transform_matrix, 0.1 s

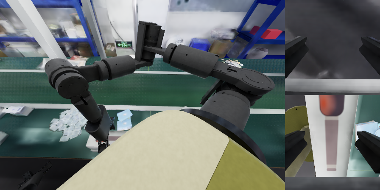R 320 -33 124, 0 0 -100, 73 -68 0, 75. L 588 402 -173, 72 -1 -69, 2 -100 3, 78. Base. Head -42 49. Camera 101 -42 609, 49 -45 -75, -67 -74 0
right matrix: 0.681 0.732 0.005 0.320 0.732 -0.681 0.002 -0.033 0.004 0.002 -1.000 0.124; gripper: 0.075
left matrix: 0.689 0.022 0.725 0.588 0.038 -0.999 -0.005 0.402 0.724 0.031 -0.689 -0.173; gripper: 0.078
base: 0.000 0.000 0.000
head: -0.741 0.851

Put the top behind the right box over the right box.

right matrix: 0.680 0.733 0.002 0.319 0.733 -0.680 0.000 -0.035 0.001 0.002 -1.000 0.128; gripper: 0.078
left matrix: 0.690 0.022 0.724 0.588 0.037 -0.999 -0.005 0.402 0.723 0.030 -0.690 -0.173
head: -0.739 0.849
